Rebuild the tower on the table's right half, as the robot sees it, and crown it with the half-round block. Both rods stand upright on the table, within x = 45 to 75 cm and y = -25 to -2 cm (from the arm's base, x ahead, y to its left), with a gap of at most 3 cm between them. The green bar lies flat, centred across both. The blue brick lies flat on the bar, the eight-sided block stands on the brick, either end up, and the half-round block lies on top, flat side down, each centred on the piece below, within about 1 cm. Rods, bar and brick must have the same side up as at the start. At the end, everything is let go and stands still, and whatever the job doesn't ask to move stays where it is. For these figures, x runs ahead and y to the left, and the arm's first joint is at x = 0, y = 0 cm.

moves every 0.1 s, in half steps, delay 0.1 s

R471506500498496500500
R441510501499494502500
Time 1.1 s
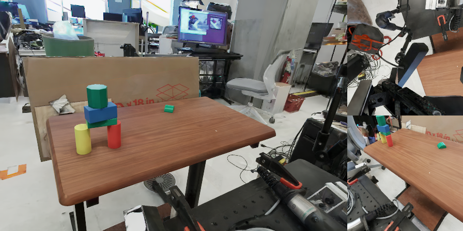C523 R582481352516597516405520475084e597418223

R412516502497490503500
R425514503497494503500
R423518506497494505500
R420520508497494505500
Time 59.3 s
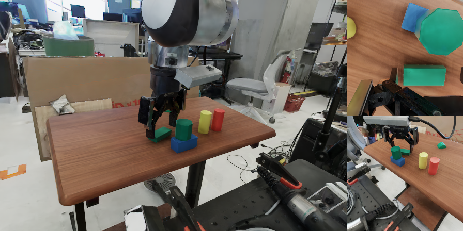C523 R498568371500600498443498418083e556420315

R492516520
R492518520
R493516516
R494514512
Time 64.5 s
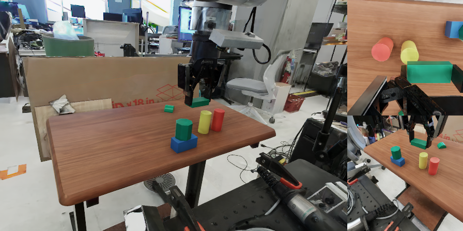C523 R521550385500600498420499440060e567411307

R559498517504524499490
R546496514504520499490
R531496509504516499490
R520502506504512499490
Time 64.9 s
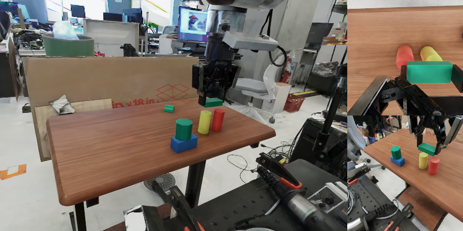C523 R530551388500600497415499447060e569411307

R511508502506508499490
R506514501506508499490
R505518503506506499490
R503522505506506501490
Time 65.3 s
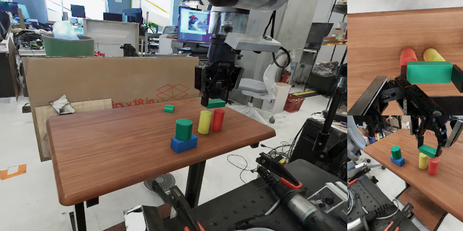C523 R531552388500600497414499449060e570411307

R502524508506504501490
R502522510506504501490
R502516510506504499490
R505510511506504499490
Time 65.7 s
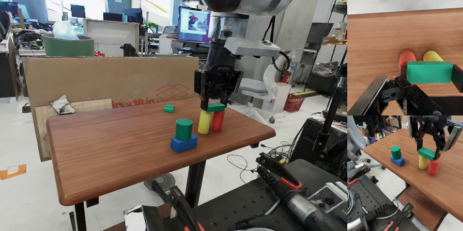C523 R531554387500600496414498449060e569412308

R503506512506504499490
R503504514508504500490
R503504514508504500490
R504504509506504499490
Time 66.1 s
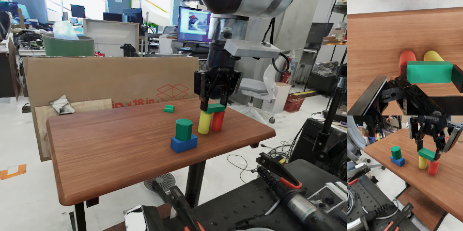C523 R531554388500600497414498450060e569412309

R503504503
hold
hold
hold
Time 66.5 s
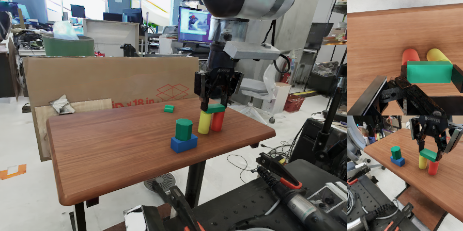C523 R531555389500600499413500451060e569412309

hold
hold
hold
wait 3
R500498500500500500524
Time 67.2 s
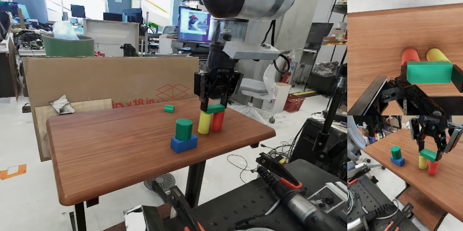C523 R531555389500600499413500451060e569412309

R500498500500500500524
R500474500500500500524
R500450500500500500517
R482446475500496500509
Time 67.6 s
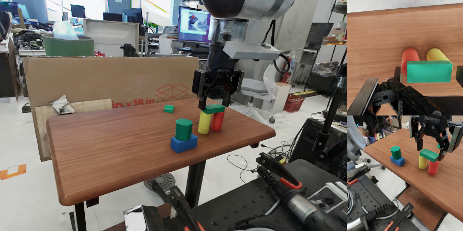C523 R531555389500600500413500451079e569412309

R465446448498494500500
R449456423498492500500
R441472407496492499500
R442484401496492499500
